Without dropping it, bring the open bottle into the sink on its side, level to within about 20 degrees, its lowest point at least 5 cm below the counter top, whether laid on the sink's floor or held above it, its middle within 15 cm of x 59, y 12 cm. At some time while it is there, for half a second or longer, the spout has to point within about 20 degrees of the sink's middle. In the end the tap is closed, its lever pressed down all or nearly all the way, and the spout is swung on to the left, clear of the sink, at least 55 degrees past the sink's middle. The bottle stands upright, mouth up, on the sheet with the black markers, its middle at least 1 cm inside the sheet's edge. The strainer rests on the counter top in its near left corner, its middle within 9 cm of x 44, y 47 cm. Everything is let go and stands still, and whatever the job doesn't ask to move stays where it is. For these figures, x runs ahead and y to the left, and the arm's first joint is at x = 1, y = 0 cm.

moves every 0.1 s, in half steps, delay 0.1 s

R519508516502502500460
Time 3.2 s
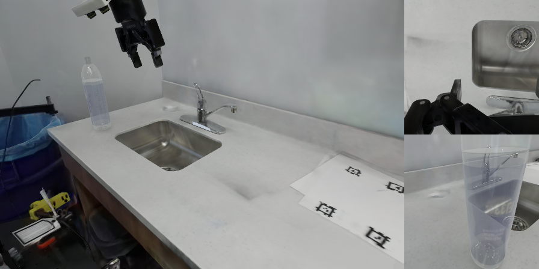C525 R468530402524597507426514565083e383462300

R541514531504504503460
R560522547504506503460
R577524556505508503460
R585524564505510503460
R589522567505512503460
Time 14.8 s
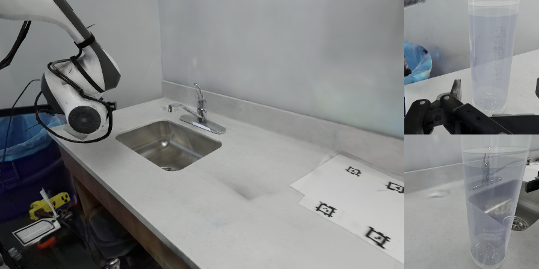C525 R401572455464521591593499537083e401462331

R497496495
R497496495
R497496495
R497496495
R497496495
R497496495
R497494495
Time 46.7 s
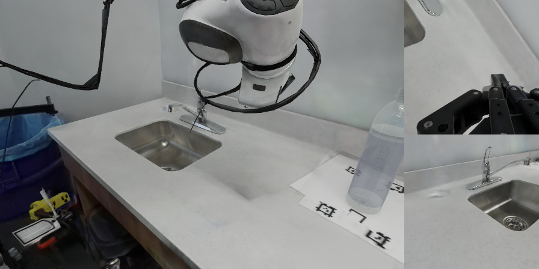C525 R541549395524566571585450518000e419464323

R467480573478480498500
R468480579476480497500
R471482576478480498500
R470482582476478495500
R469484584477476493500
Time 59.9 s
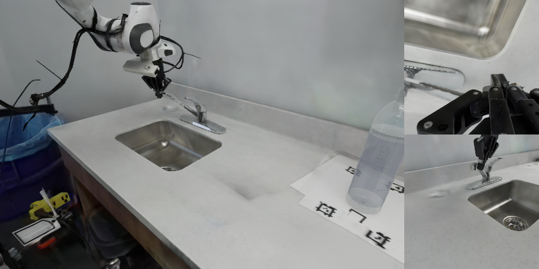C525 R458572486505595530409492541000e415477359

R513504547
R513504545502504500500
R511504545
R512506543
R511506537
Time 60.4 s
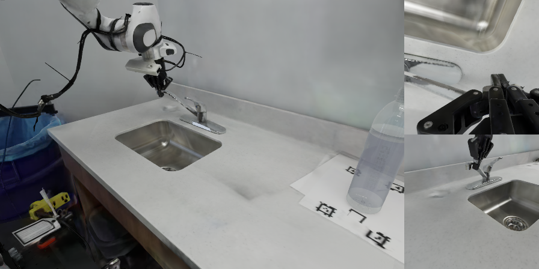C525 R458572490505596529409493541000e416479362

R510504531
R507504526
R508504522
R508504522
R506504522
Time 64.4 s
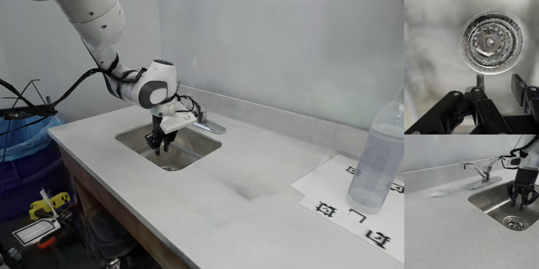C525 R461620444489599509432499427034e429480356

R503568476500488498500
R504558480500490498500
R505548485503490496500
R507542485503490496500
R509538485501492496500
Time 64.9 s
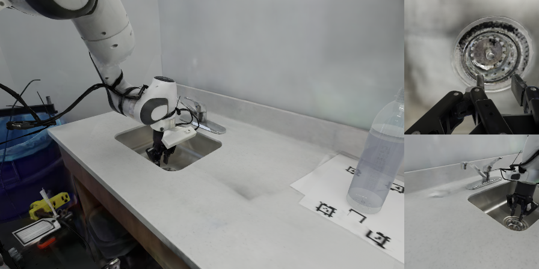C525 R461631442489599509434499425034e433486359

R509534485501492496500
R511530488501494496500
R510528490500494498500
R510528490500494498500
R510528492501494496500
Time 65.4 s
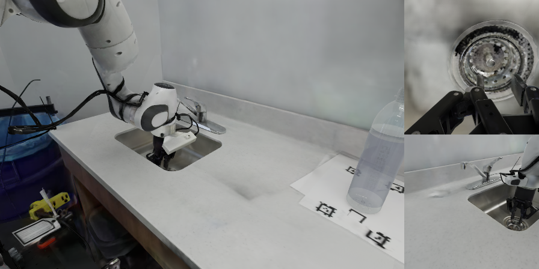C525 R460635442488599508435499424034e435488361

R510526490501494496500
R508520489501494496500
R508514489501494496500
R508508491501494496500
R508506489501494496500
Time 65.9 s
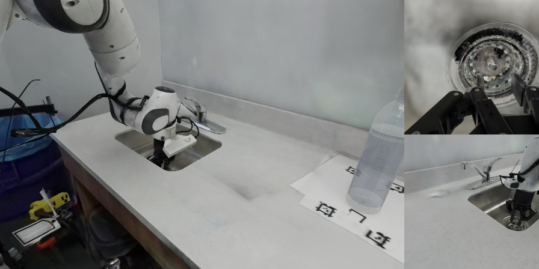C525 R461638442488599508435499424034e436490362

R508506489501494496500
R508506489501494496500
R506506489
R500504492
R495502493
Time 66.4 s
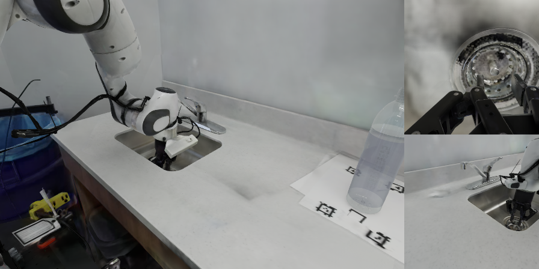C525 R462639441490599508437500422034e436490362

R493500495
R495498495
R499496496
R500494498
R500494498
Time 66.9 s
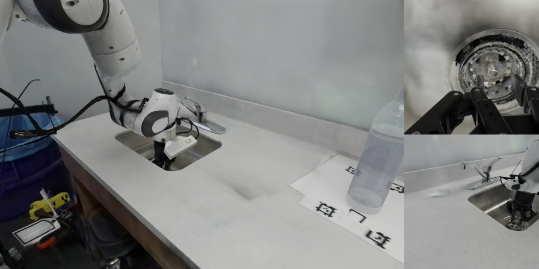C525 R462639441490599508437500422034e435490363

R498494500
R498494500
R498494500
R498494500
R498494498
R498496498
hold
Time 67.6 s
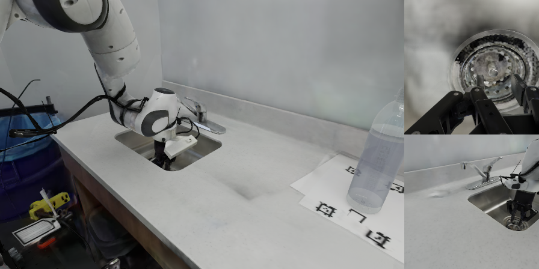C525 R462639441490599509437501422034e435490362

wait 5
R500508500
R502514500
R502520500
R504526503
R505532503
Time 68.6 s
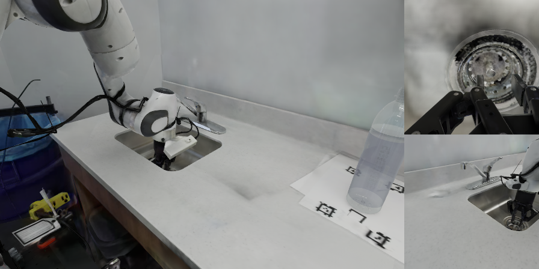C525 R461639440490599508437500422034e435490362

R507536505
R509534508
R512536511
R514536513
R516534513
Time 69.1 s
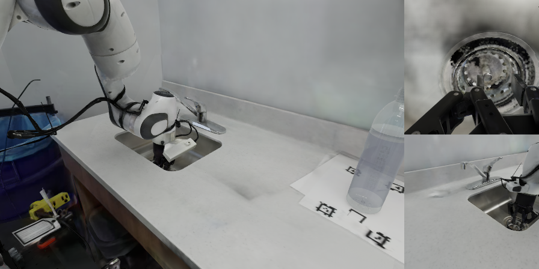C525 R461642439489599508437499422034e436491363

R515530515
R515526515
R515526515
R515526515
R514526513502500500466
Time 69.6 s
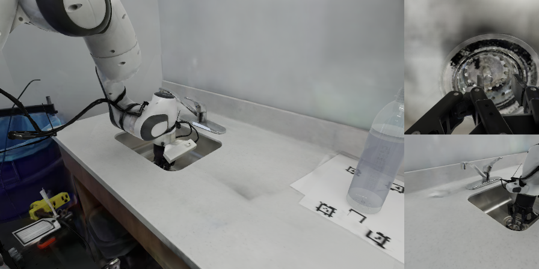C525 R461643440489599508437500422034e436492364

R510518510502500500466
R507508507500500500469
R503496505500500500479
R500488500500500500487
R498486498500500500487
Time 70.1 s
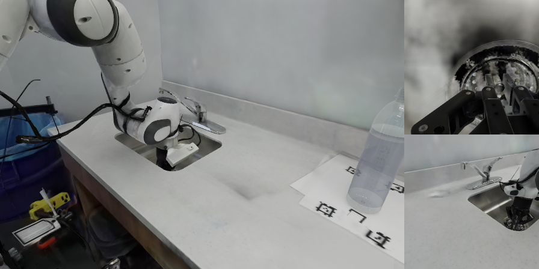C525 R463646441489599509437500422013e438495365

R498486498500500500487
R498486498
R498486498
R498486498
R498486498
R498486498
R498486498
R498486498
R496486497
R496486497
R496488497
R496492497
R497498495
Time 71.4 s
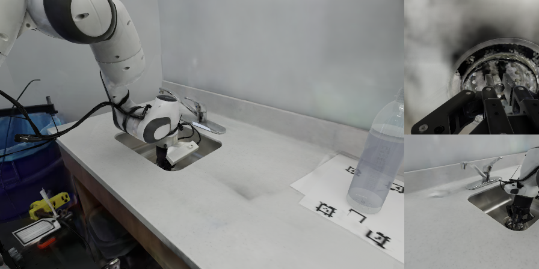C525 R463644441490599509437501422013e437494365

R497504495
R495508495
R495508495
R495508495
R496508497
R496508499
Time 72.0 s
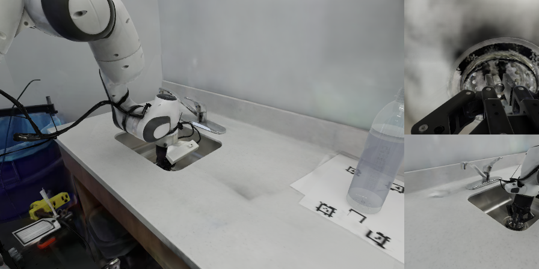C525 R463644441490599509437501422013e437494364

R498506500
R500506502
R500504502
R500504502
R500504502
R502504502
R502504502
R501502504
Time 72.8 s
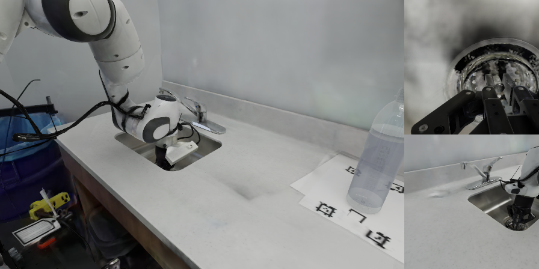C525 R462644440489599509437500422013e437493364

R501500504
R501502504
R503500505
R503468505
R503436505
R497390504
R492350498
R484320499
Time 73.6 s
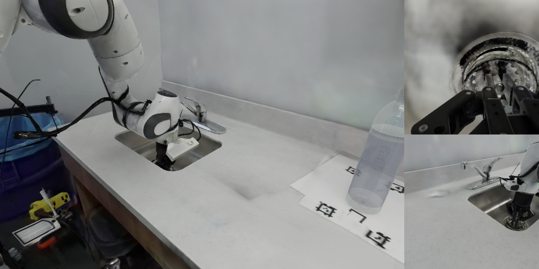C525 R463637443488599509437500422013e436490361

R481354492
R471358484
R465362479
R461350480
R452338486
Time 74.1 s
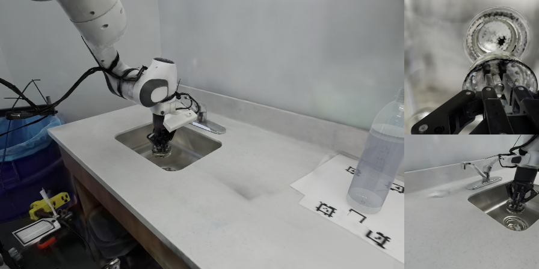C525 R460611446489599510438501422013e427477352

R443332491
R427352498
R418374504
R411410509
R407436514
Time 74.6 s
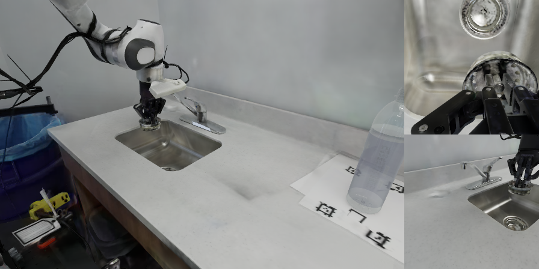C525 R449585450489599510438501421013e416469344

R407458516
R409472519
R413482519
R415488520
R416490522
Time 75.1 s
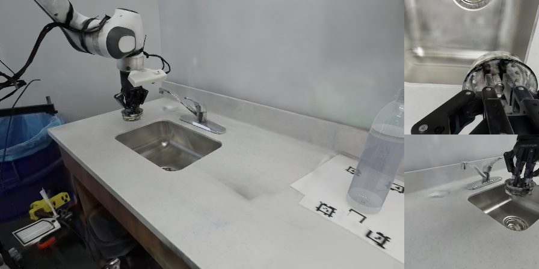C525 R432581455488599510438500422013e411467343

R418494524
R419496529
R420500533
R424504536
R423508540
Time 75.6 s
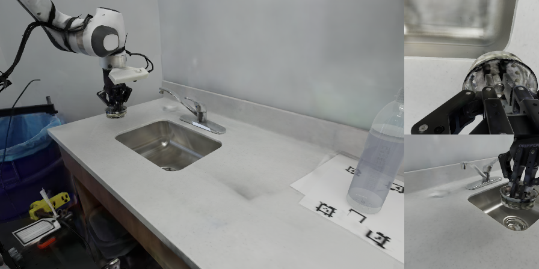C525 R415580459487599509438499422013e408467345

R424510542
R424510544
R424514546
R424520546
R428532545
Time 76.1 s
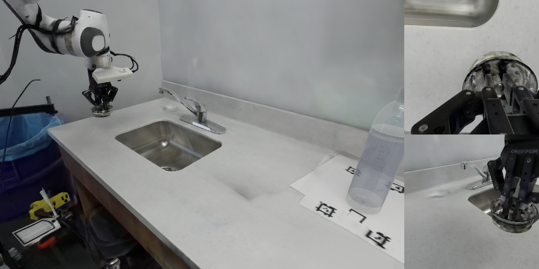C525 R400582465488599508438498422013e407469350

R434542544
R456534536
R465538532
R474538528
R479536524
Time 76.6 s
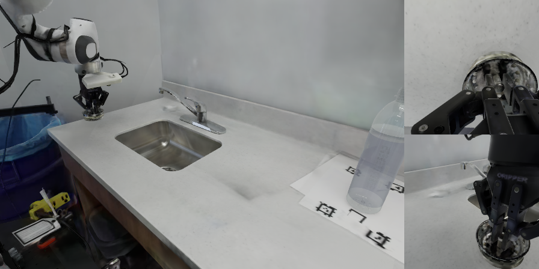C525 R390588469487599507438498422013e407473356

R481536523
R486532520
R490528518503502495490
R495524517503502495490
R497522516503502495490
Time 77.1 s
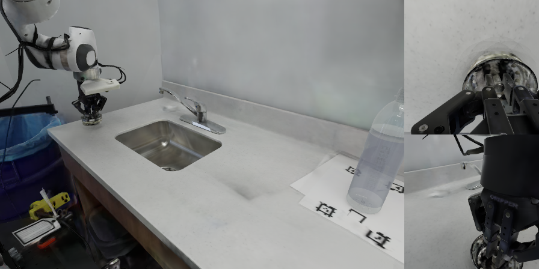C525 R387594470487599507437498422013e407475359

R501522515503502495490
R504522513503502495490
R504520511503502495490
R504516511503502495490
R504510511503502495490
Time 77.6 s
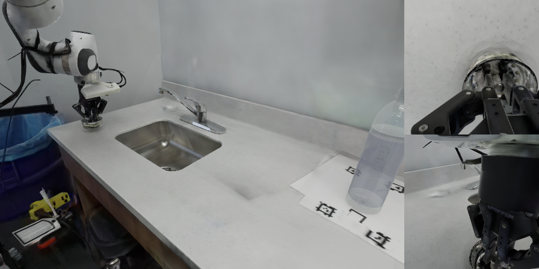C525 R387597471487599507437497422013e408477361

R504506511503502495490
R504502511504502493490
R504502511504502493490
R502502511503502495490
R500502508
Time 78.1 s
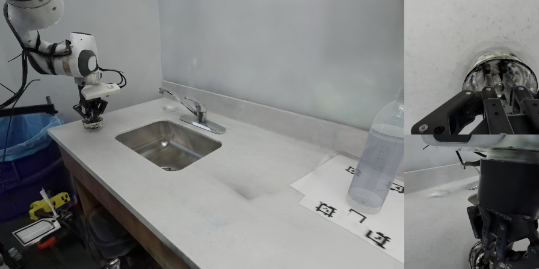C525 R387598471488599508437499422013e408477362

R501502506
R504502503
hold
hold
hold
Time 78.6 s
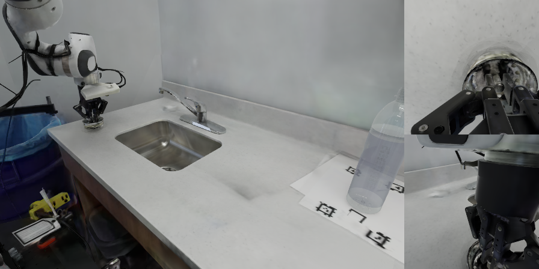C525 R387598472489599509436500423013e407477362

hold
hold
R498500500500498500518
R498500500500498500518
R498500500500498500518
R498500500500498500510
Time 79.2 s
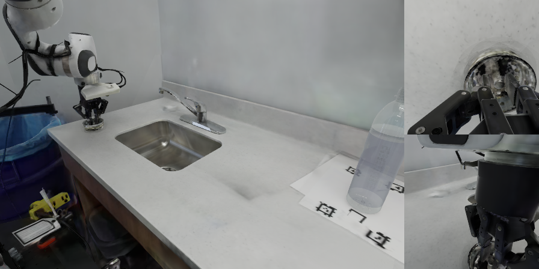C525 R387598472490599509436500423029e407477362

hold
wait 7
R505470497
R507440495
R526406483500500500540
R545380466498500500540
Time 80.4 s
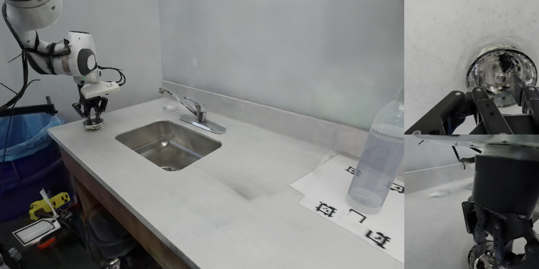C525 R387594474490599510437501422033e407476360

R565376450496500501540
R575384439496500501540
R578396434496500501532
R577408432496500501523
R549438438496500501514
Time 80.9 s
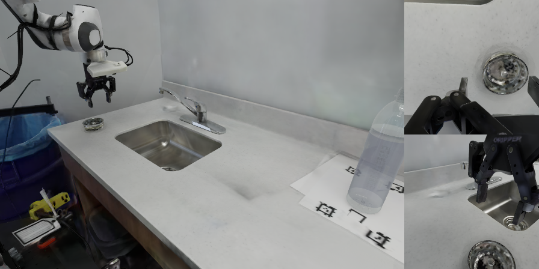C525 R401574470491599510437502422078e406470351

R524464450495500503505
R504486458
R495496464
R496498469
R496496471
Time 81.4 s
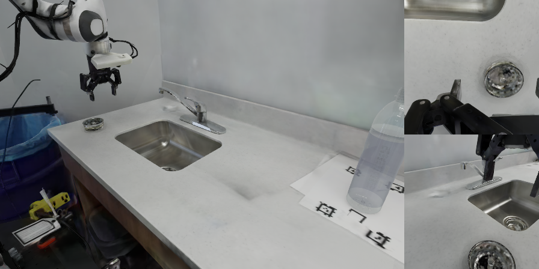C525 R404571467490599509437501422083e405467346

R499492473
R502492480
R502492488
R501496494
hold
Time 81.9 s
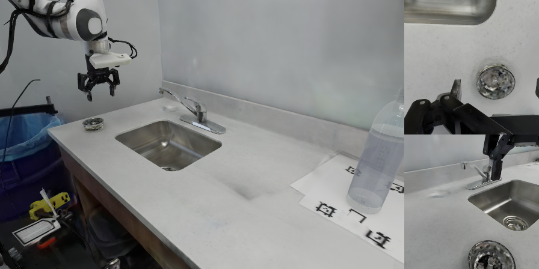C525 R404570463489599508437500422083e404466344

R500504502
R501504504
R501504506
R501502506
R501502506
R501502506
R501502506
R501502506
R499502506
R499502506
R499502506
R499500506
R500500508
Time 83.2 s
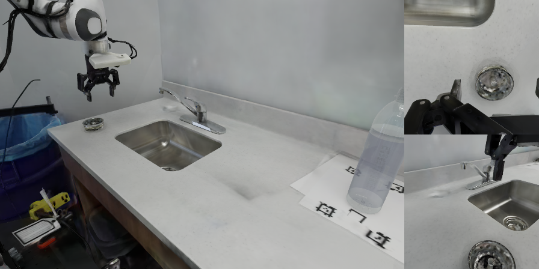C525 R404570463489599508437499422083e404466344

R501498506
R499498506
hold
hold
hold
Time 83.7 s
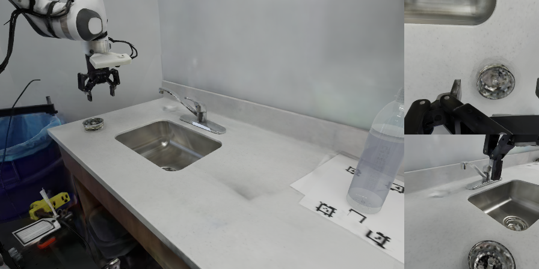C525 R404570464489599508437499423083e404466344

hold
hold
hold
hold
hold
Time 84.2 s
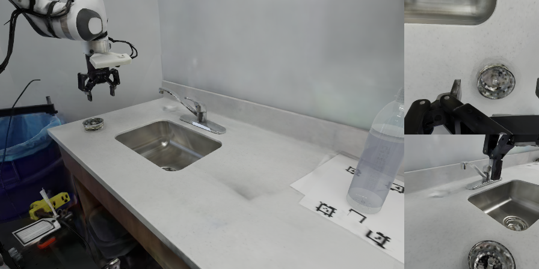C525 R404570464489599508437499422083e404466344

hold
hold
hold
hold
hold
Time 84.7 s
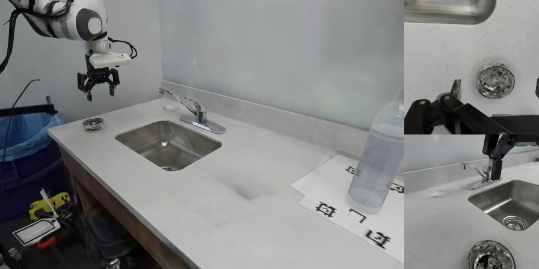C525 R404570464489599508437499422083e404466344

done
